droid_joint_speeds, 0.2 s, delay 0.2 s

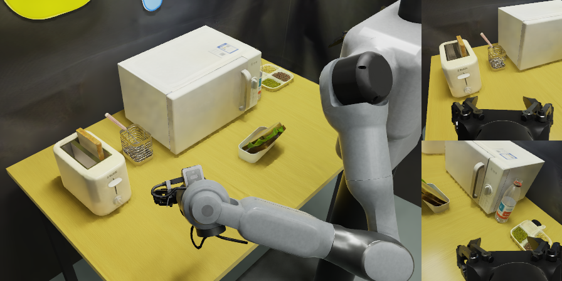R joints 77 -48 -100 115 12 -14 -65, 378 -393 235, 64 44 -63, 72 -62 31, 89. L joints 96 -69 -89 -115 -5 29 73, 296 451 220, 76 -30 -57, -38 -93 -1, 89. Camera -313 924 1018, 54 -54 -64, -70 -71 0

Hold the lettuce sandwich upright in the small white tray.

[-0.24, 0.97, -0.54, -0.09, 0.30, 0.56, 0.51, 0.00, 0.00, 0.00, 0.00, 0.00, 0.00, 0.00, 0.00, 0.00]
